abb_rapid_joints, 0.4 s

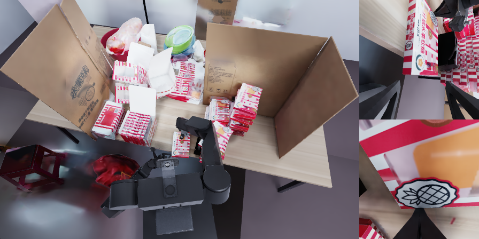R joints -68 6 114 -44 41 59 -27, 529 -148 22, 6 -22 -97, 43 89 -17, 0. L joints 0 -25 -41 100 82 13 -24, 321 23 64, 47 -76 -46, -6 -54 84, 63. Camera -158 -43 1390, 50 -3 -86, -11 -99 -2
T_ROB_R: MoveAbsJ [-67.7,5.9,114.4,-44.3,41.4,58.8,-27.4], vmax, fine, tool0;
T_ROB_R: g_MoveTo 0.0;
T_ROB_L: MoveAbsJ [0.4,-25.0,-40.9,100.2,81.9,12.8,-23.6], vmax, fine, tool0;
T_ROB_L: g_MoveTo 63.4;

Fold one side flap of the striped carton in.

T_ROB_R: MoveAbsJ [-67.9,3.6,116.6,-48.6,40.8,61.1,-31.6], vmax, fine, tool0;
T_ROB_R: g_MoveTo 0.4;
T_ROB_L: MoveAbsJ [0.4,-24.8,-40.8,100.1,81.9,12.8,-23.6], vmax, fine, tool0;
T_ROB_L: g_MoveTo 62.7;
